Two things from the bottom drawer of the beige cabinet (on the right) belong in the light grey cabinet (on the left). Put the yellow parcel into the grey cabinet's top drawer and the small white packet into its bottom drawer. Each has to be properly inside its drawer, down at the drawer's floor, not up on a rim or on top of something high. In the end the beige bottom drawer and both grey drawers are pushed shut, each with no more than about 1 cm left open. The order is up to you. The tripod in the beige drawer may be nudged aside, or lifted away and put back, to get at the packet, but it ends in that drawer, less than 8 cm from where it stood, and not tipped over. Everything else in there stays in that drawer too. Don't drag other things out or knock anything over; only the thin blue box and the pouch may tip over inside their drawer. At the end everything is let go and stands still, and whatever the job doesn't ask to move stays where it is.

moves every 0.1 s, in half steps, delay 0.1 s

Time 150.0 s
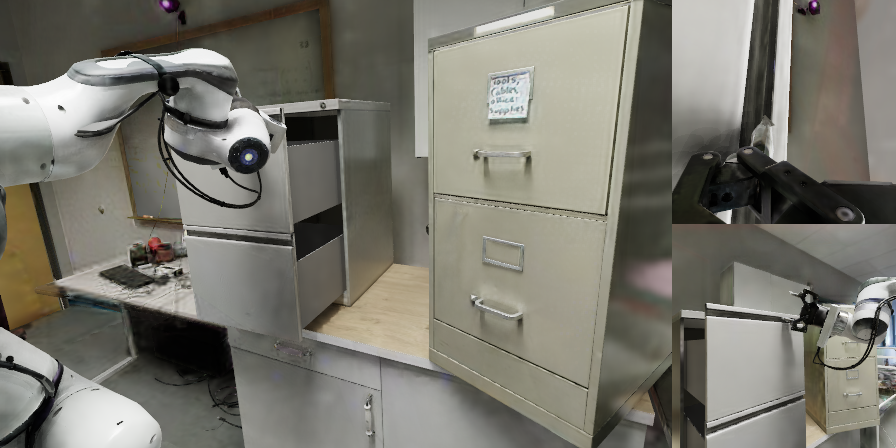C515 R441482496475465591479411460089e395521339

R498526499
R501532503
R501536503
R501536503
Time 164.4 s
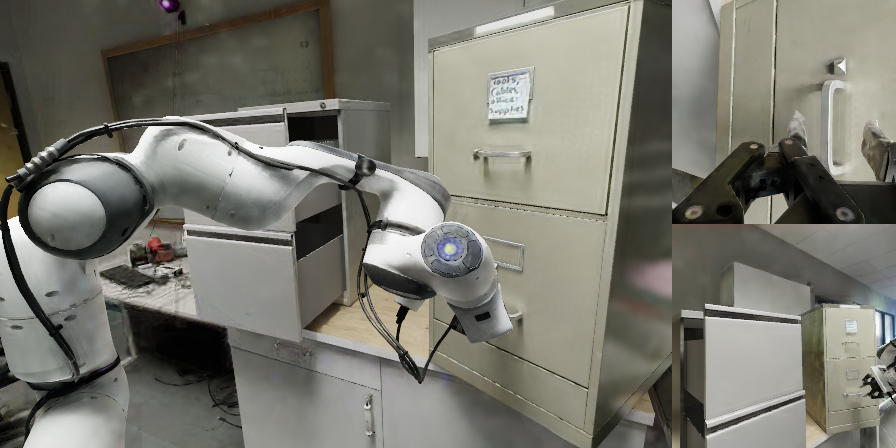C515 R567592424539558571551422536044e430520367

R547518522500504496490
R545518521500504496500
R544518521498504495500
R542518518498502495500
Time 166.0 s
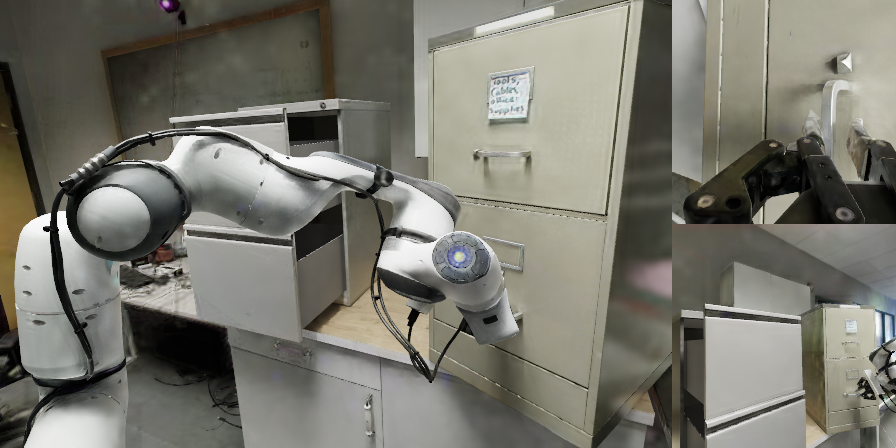C515 R573598431540558571551422536029e437523371

R510504502
R504500500
hold
R496496499
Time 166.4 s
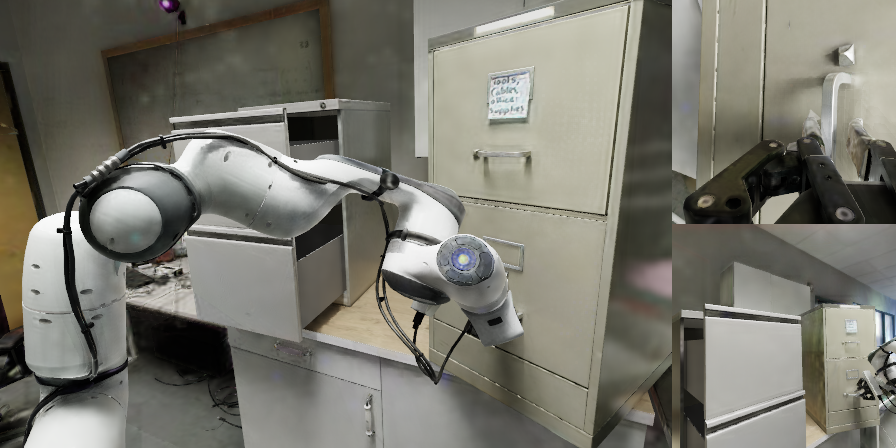C515 R576599431541558570550421536029e439524372

R496496499
R494498498
R494498498
R494498498
R494498498
R494498498
R494498498
R494498498502500501471
R494498498502500501471
R494498498500500500473
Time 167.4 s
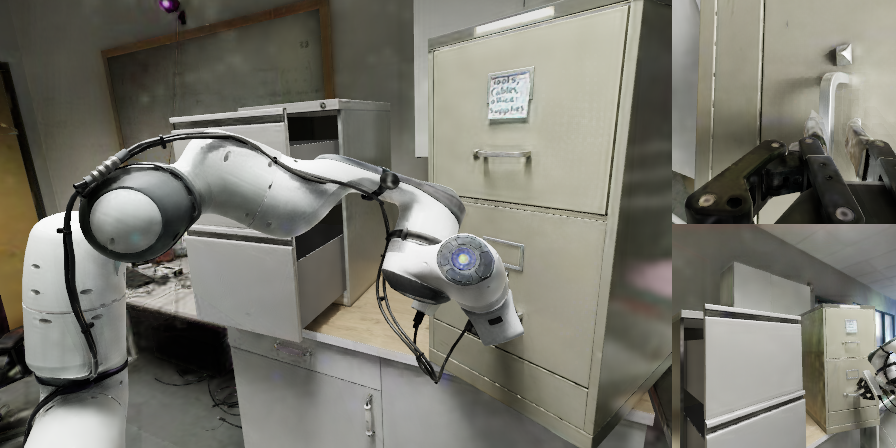C515 R576599431541558570550421536022e439524372

R498496499500500500483
R500492500501500498487
R500492500501500498487
R500492500501500498487
R500492500
R500492500
R500492500
R500492500
R491492495
R485492490
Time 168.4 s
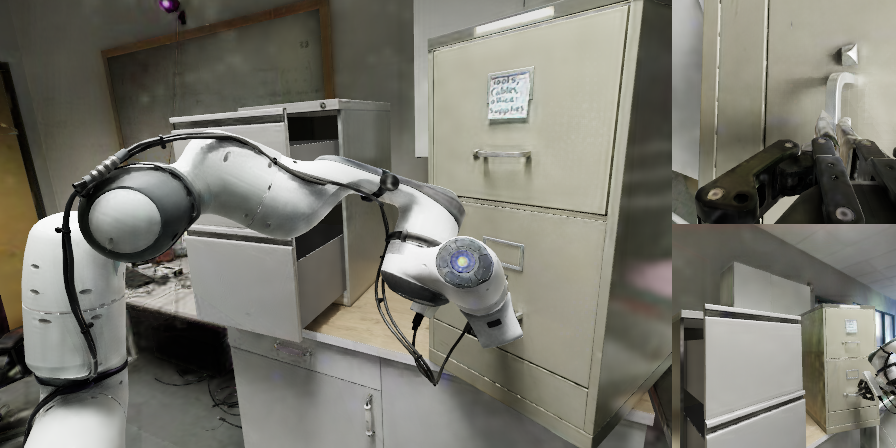C515 R575599431541558570550421536012e439524372

R476492485
R467492479
R455492471
R446492463
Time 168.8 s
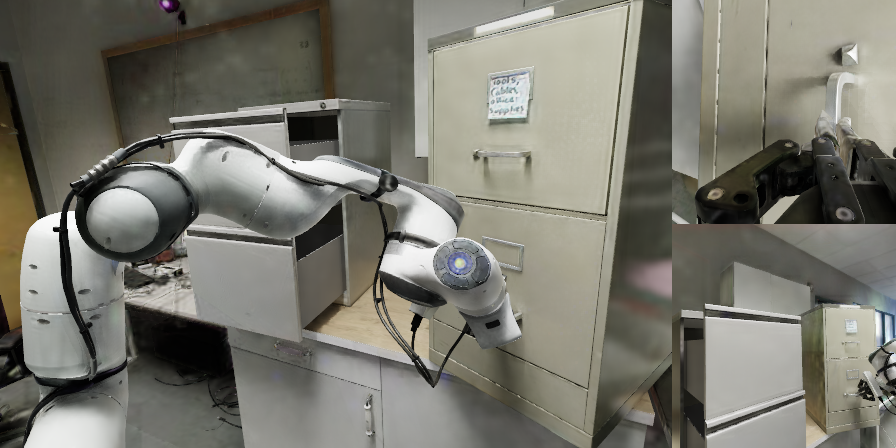C515 R575599430542558570549421536012e438524371

R430492453
R417492443
R403492434
R393492426
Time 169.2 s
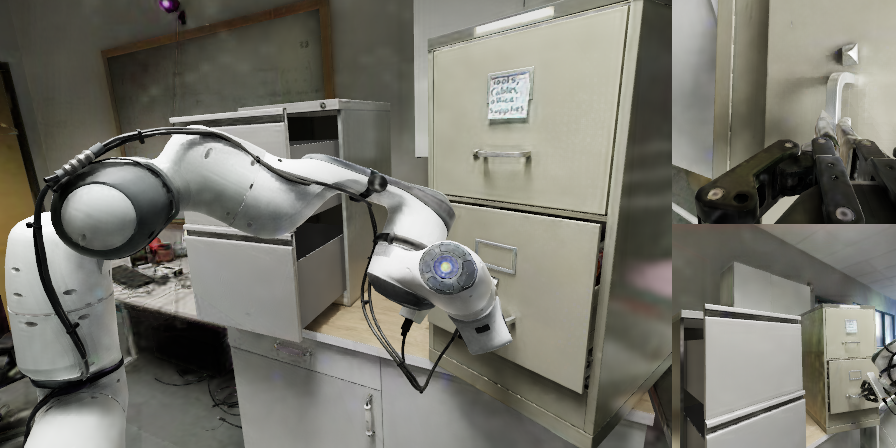C515 R569599427542558570549421536012e433522369

R405492435
R401492433
R400492431
R405492435
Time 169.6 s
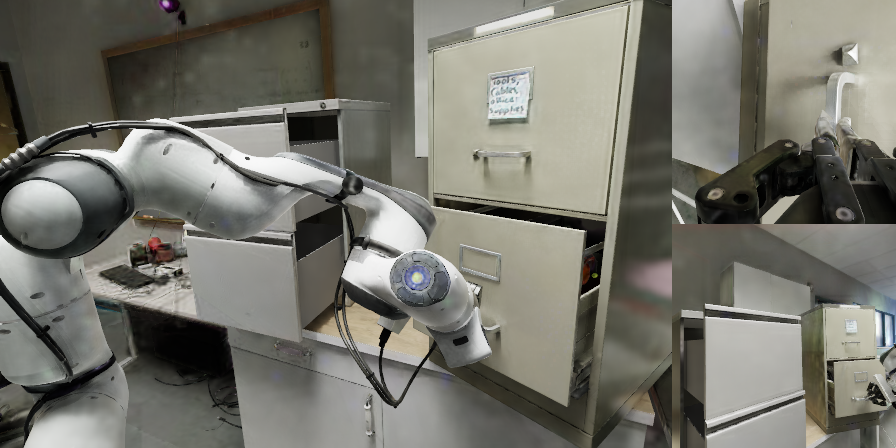C515 R559599419543558570549421536012e423519364

R399492433
R396492429
R401492433
R396492429
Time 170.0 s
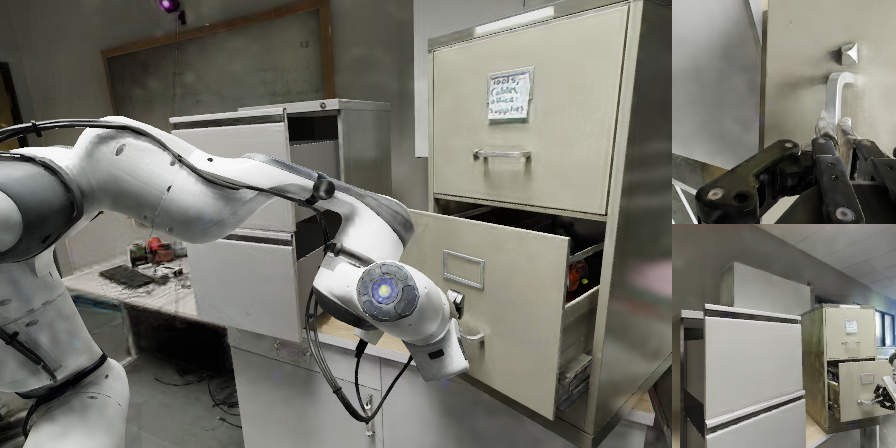C515 R549599412543557570549420535012e413517359

R392492428
R399492433
R395490431502496505490
R394490429502496505490
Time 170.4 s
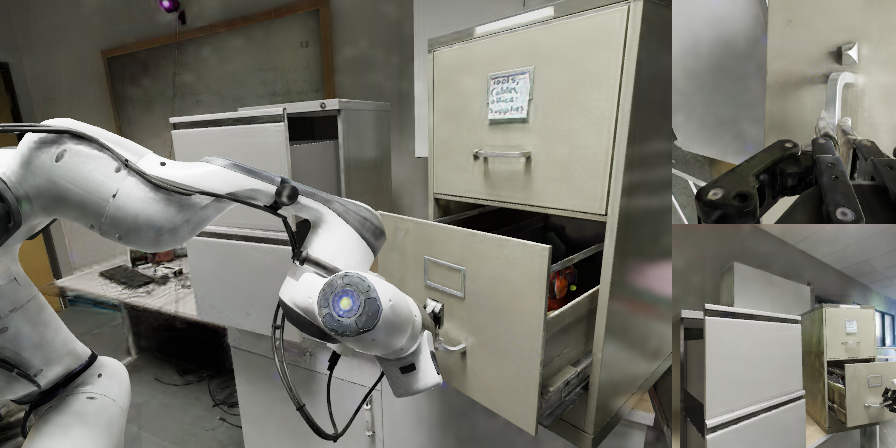C515 R538599405544558569549420536012e402518354

R401490433502496505490
R402490436502496505490
R408490438502498505490
R426490451502498507490
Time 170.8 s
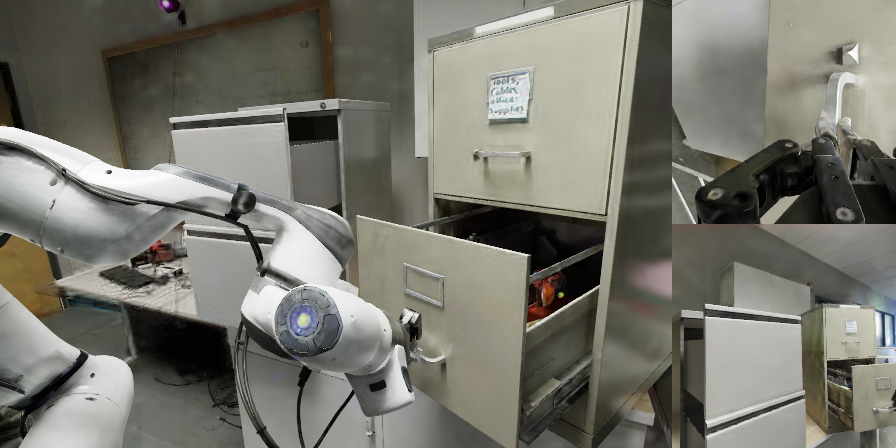C515 R528599397543557569548420536012e390520351

R433490456502498507490
R439490462502498507490
R452490469502498507490
R455490472502498507490
